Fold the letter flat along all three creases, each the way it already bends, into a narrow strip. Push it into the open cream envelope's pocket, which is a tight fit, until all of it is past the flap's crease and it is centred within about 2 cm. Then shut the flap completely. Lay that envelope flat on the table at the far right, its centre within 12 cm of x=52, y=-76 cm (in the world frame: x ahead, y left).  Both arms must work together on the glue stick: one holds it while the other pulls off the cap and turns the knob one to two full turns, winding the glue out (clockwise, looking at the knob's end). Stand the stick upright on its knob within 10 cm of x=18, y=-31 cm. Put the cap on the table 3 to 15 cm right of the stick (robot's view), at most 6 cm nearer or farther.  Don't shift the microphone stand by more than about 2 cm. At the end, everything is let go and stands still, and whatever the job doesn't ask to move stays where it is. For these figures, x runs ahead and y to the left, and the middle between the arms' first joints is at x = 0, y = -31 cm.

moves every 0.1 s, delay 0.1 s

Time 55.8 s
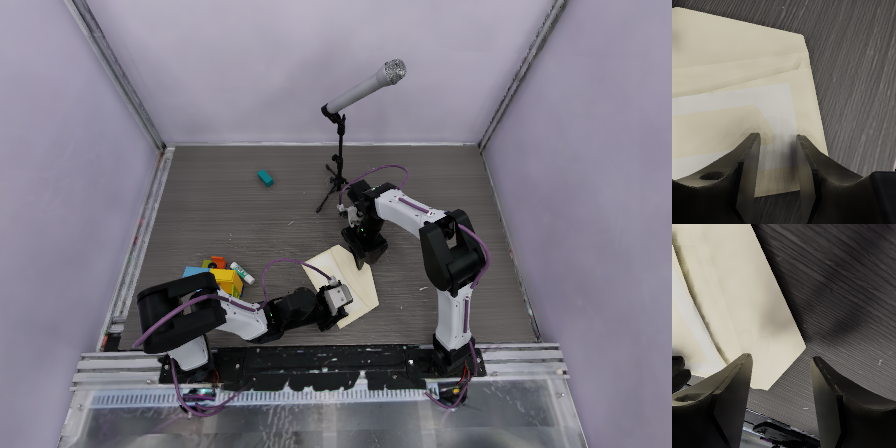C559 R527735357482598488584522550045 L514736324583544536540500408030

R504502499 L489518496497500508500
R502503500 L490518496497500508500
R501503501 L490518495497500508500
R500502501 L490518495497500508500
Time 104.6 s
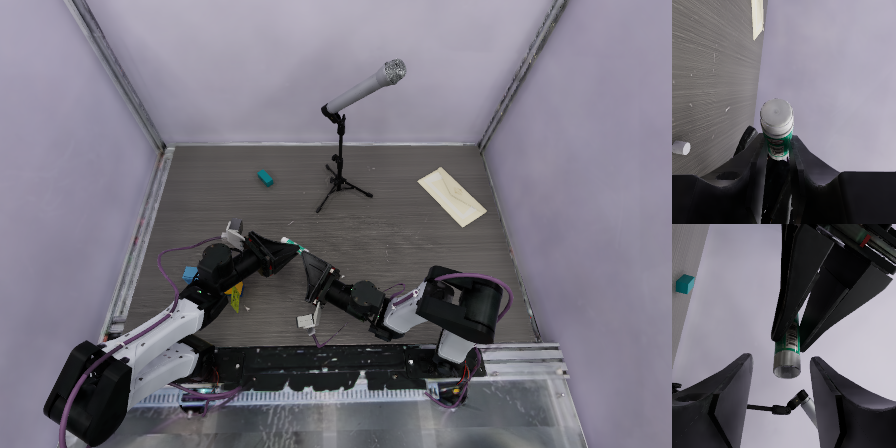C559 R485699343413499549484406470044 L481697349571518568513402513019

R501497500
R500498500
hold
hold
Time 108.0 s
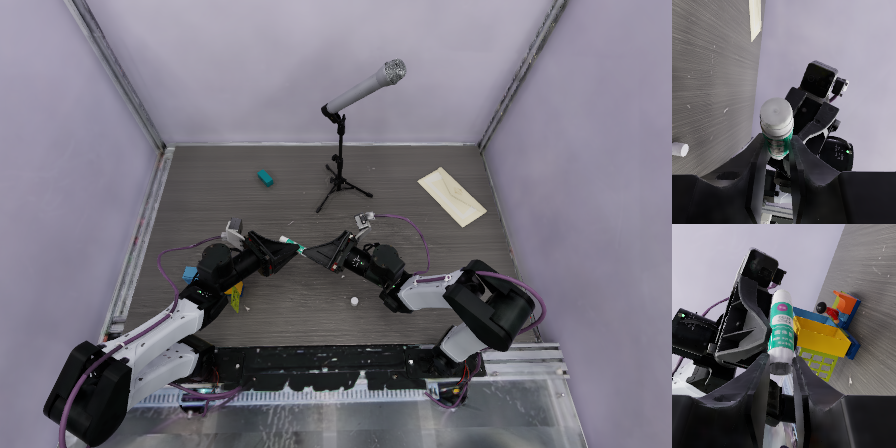C559 R487696348413497549510597524018 L481697349570517569512402512019

R500502498453496528490 L501502499
R499503498465497520490
R499502498478498512490
R500503498487499507490 L500502499
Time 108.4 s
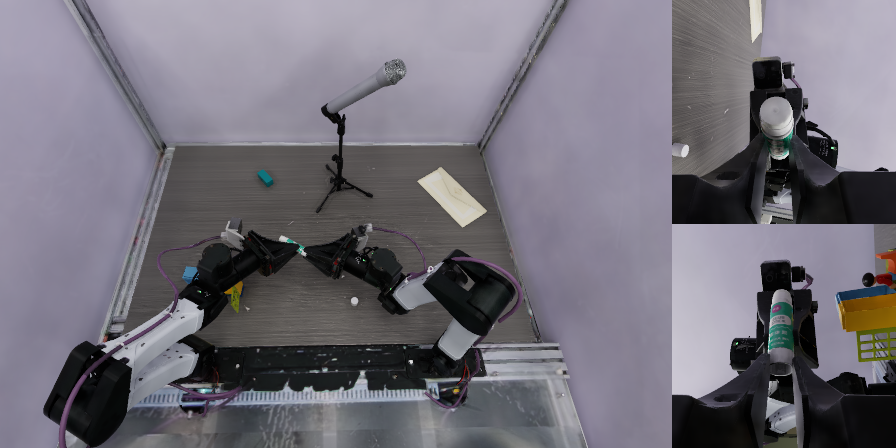C559 R487697348413497549485597480018 L481697350570518569513402512019

R501503499492500503490 L500502498
R501503499495501501490 L500503498
R500503498496501501490 L501503498
R500503498 L500503499
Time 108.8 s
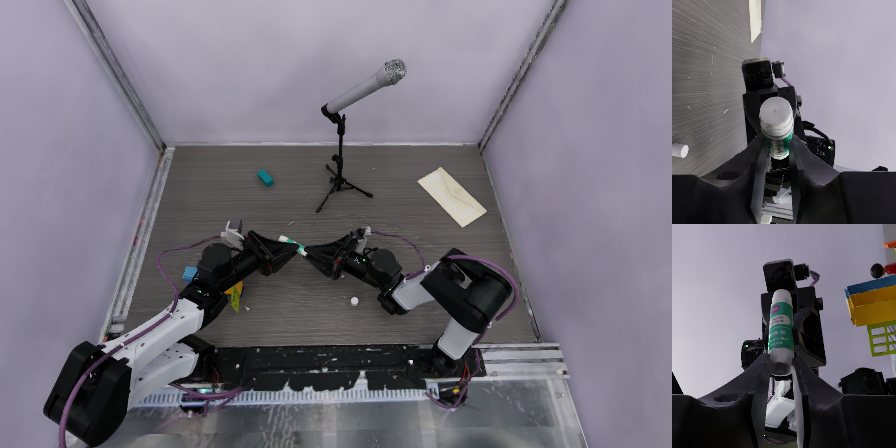C559 R487697348412497548481594473018 L481697350570518569513402512019

R501503500 L500503499
R501502500 L500502499
R500502501 L500502499
R500502501
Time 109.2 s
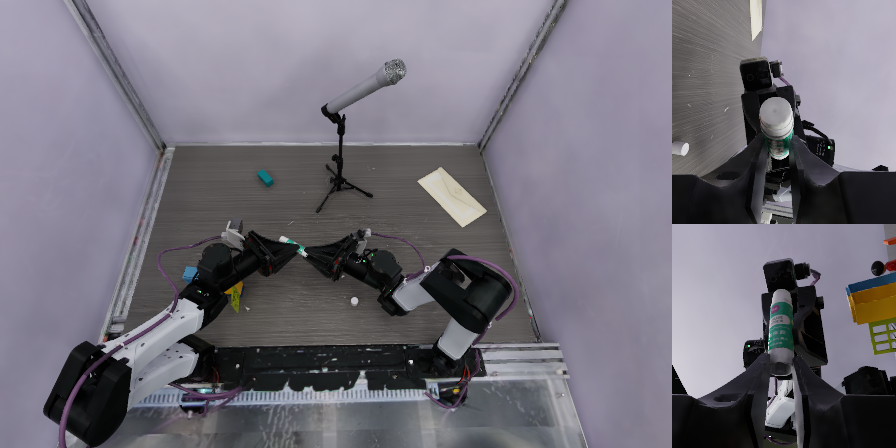C559 R487698347413497548480593470018 L481697349571518568513402513019

hold
hold
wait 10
R501500500501500499527
R502500500501500500527
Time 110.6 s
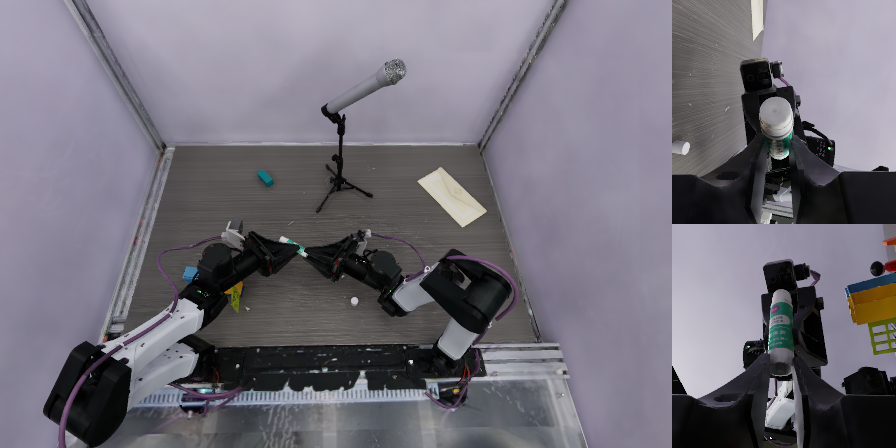C559 R487698347413497549480593470018 L481697349571518568513402513019

R508500496501500500525
R513497489
R526498488502499500500 L500500501500500500490
R537491491503502502500 L500500501502500501490
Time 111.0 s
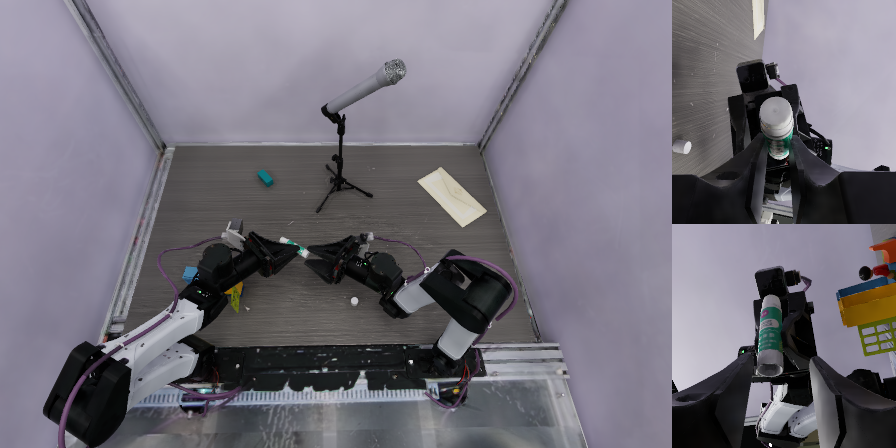C559 R489702347414502551483593468044 L481697349571519568514402513019

R548486503505506503500 L502504499507502506490
R552487509505509503500 L505507497513504511490
R546488512505508503500 L510515492521508519490
R538488510505507503500 L514520490528510526490
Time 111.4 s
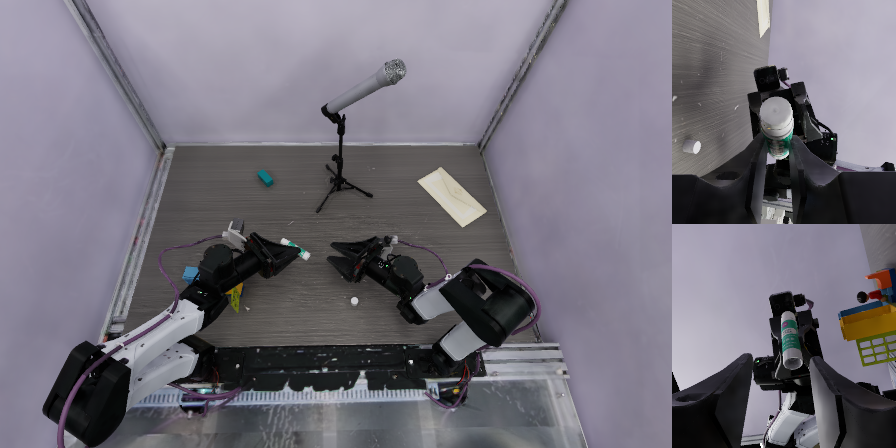C559 R505702352422503563479593470044 L482699348572519567520402507019

R521487502505501503500 L518525488534512530490
R510486496506498503500 L520526487538513532490
R501486491506495503500 L520526488541513532490
R498486490505494503500 L520525489543513531490
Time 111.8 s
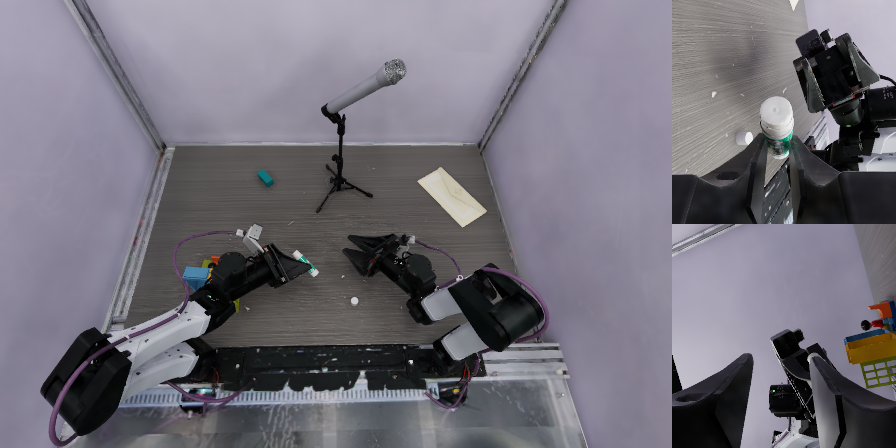C559 R514702357429503570476593472044 L489707341577524560545414477019

R498486490506494503500 L520522491545514530490
R498485490506494503500 L521521491546514529490
R498485490506494503500 L521519492546515526490
R497486490506494503500 L521518493547516524490
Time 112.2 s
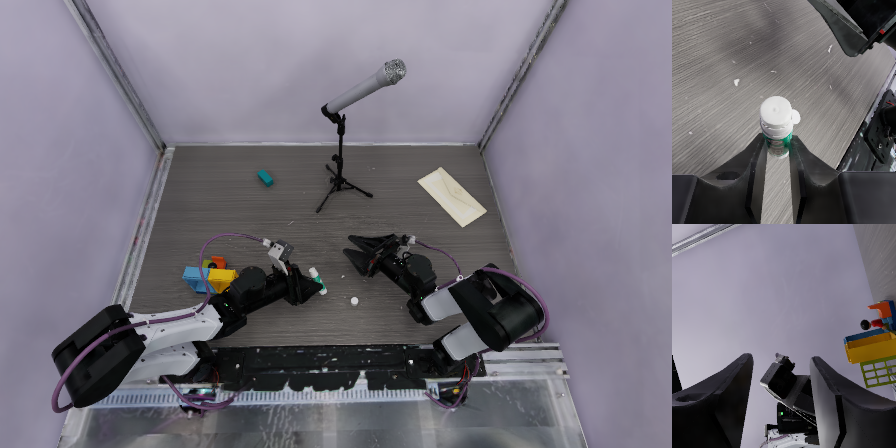C559 R514702356428503570476593472044 L496718333580528553558446440019

R498487491505495503500 L516519496542515520490
R498490493504496502500 L513518499538513517490
R499494496502497501500 L508515503529509511490
R499497498 L506513505521506507490
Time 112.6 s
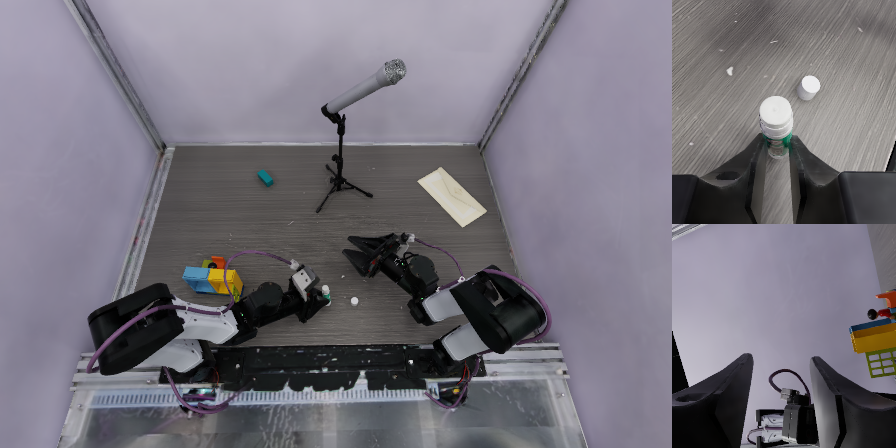C559 R513699354425498567475593475044 L501729329583532546553485416019

L503508507513502502490
R500502501 L503504507508500499490
R500502502 L501504505504499499490
R500502502 L499506503
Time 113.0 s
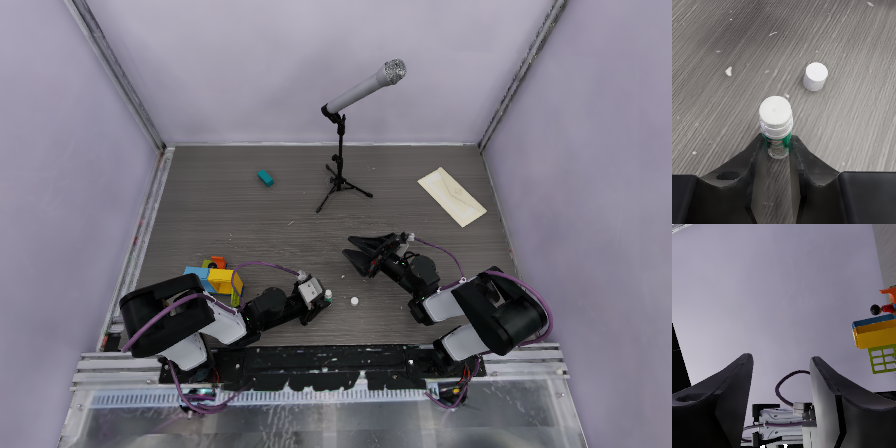C559 R513698354424497565475594475044 L502732329583531546549498413019

R500502502 L498506502
R500502502 L497506502
R500502502 L498506502
R500502502 L498506502499498502490
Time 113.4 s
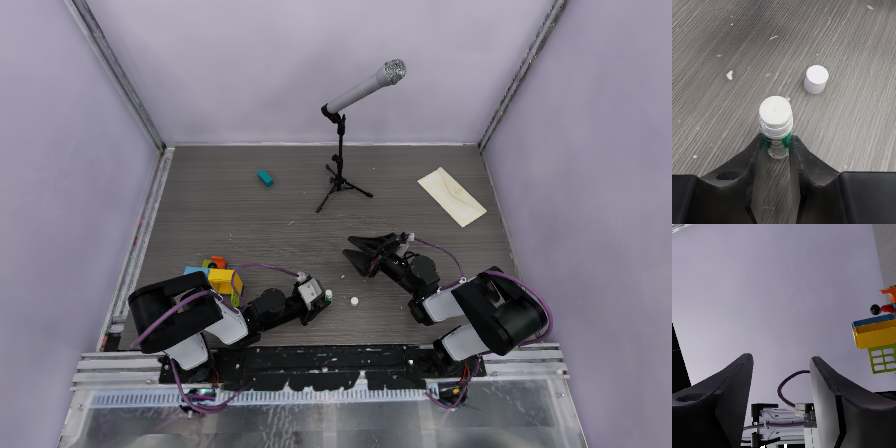C559 R513698354424497565475594475044 L502732329584529546549499413019

R500502501 L496507501499498503528
R500502501 L495507500499498503528
R500502501 L489508497498498504526
L485506494498499505500
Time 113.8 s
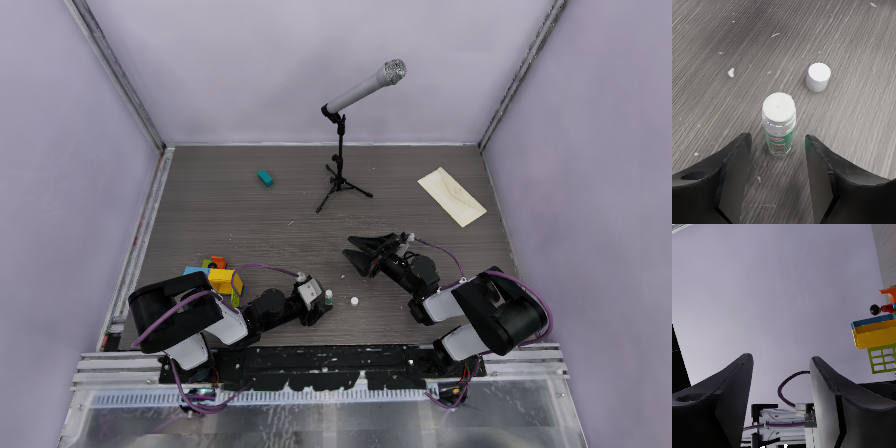C559 R513698354424497565475594475044 L501733329583530547549500413044

L479503490497499506500
L476498488497499506500
L473492487496499506500
L471492485495499508500
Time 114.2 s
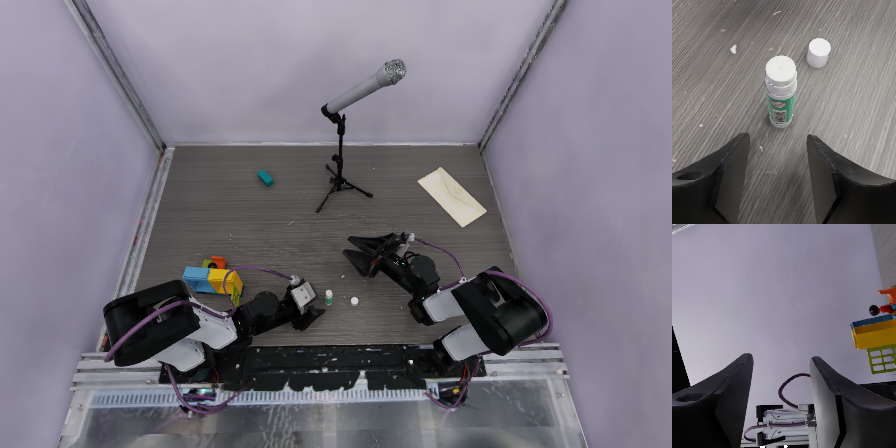C559 R513699354425498566475593475044 L496732326582533547550500413046

L472484486495499507500
L474480487496499507500
L479477489496499506500
L485471493497499504500
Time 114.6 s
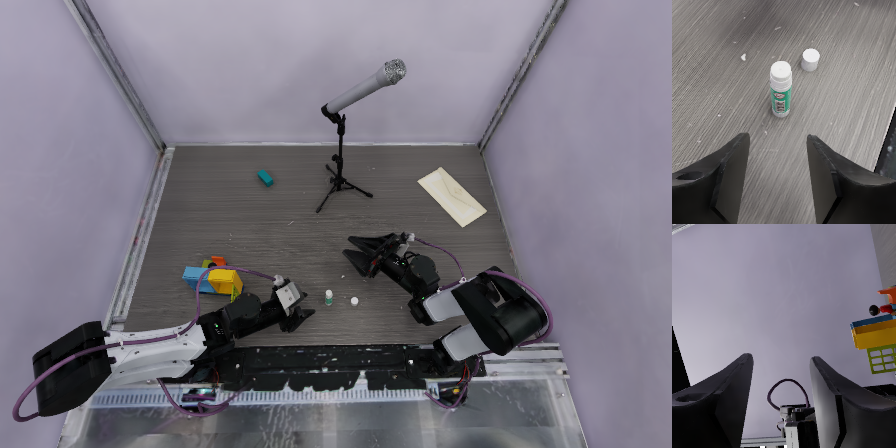C559 R513699354425498566475593475044 L490721323583530547550500413046

L492472497498499503500
L495475498498499502500
L497487499498499502500
L498493500
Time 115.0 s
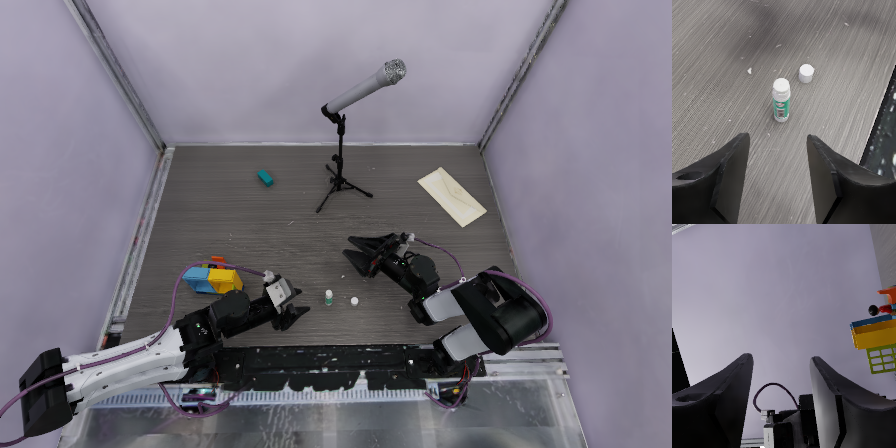C559 R513699354425498566475593475044 L487711322583528548550500413046

L499497501
L501495501
L502493502
L502492502
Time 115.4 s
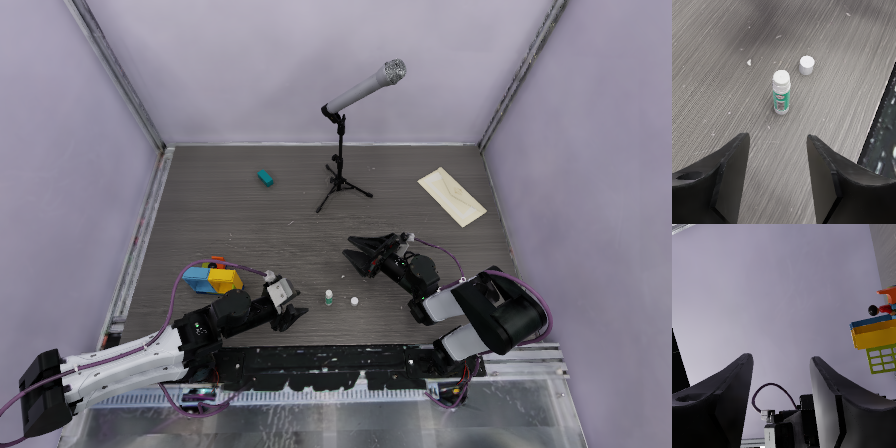C559 R513699354425498566475593474044 L487713321582531547550500413046

L502491502
L502491502
L501495501
hold
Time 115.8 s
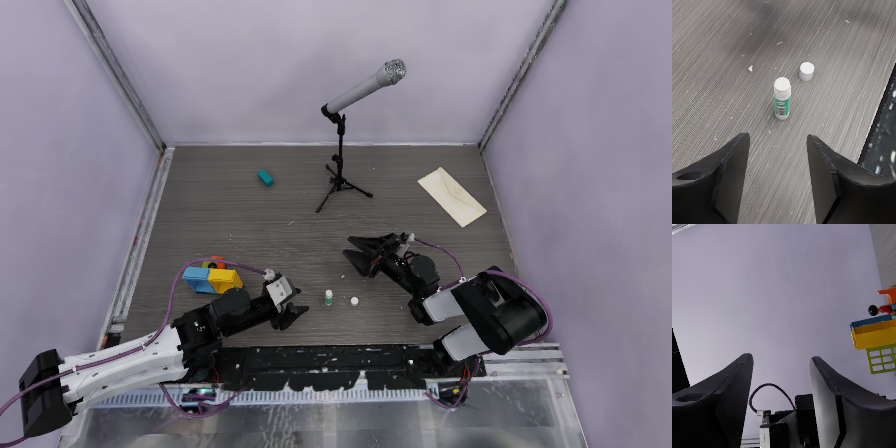C559 R513699354425498566475593474044 L487710322583530548550501413046

hold
hold
hold
hold
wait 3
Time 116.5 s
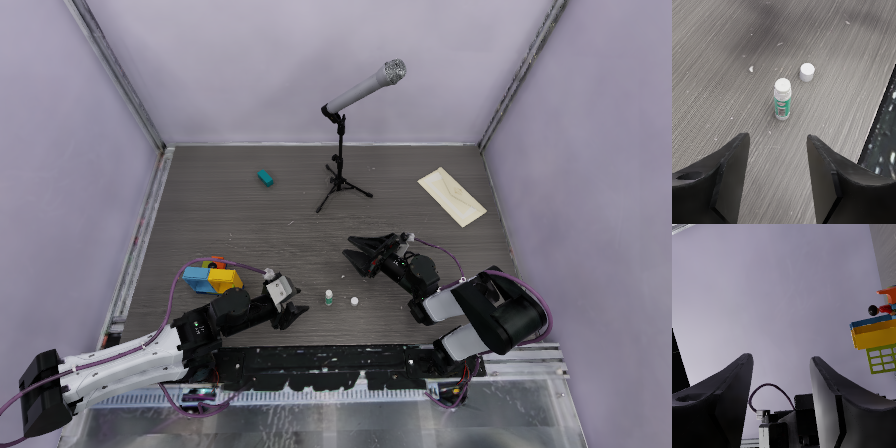C559 R513699354425498566475593474044 L487710322582530548550500414046

hold
hold
hold
hold
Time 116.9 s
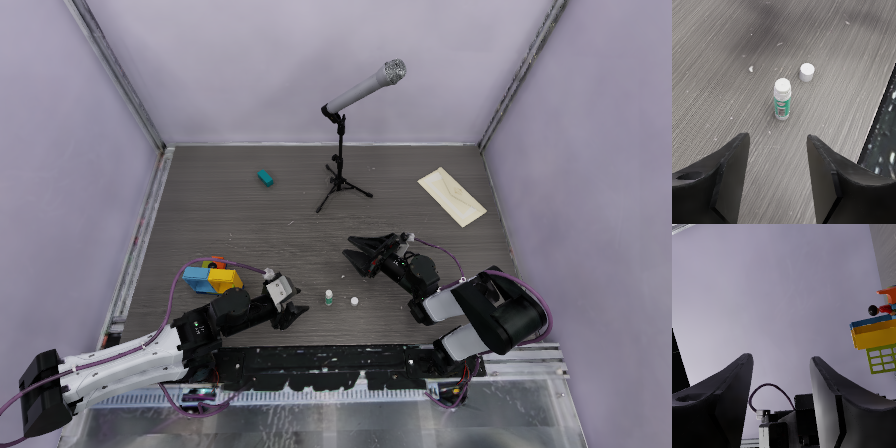C559 R513699354425498566475593474044 L487710322582530548550500414046

hold
hold
hold
hold
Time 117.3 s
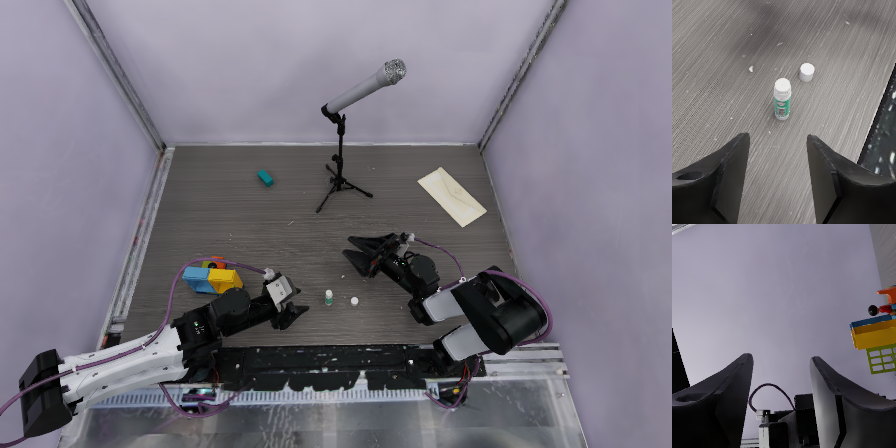C559 R513699354425498566475593474044 L487710322582530548550500414046

done
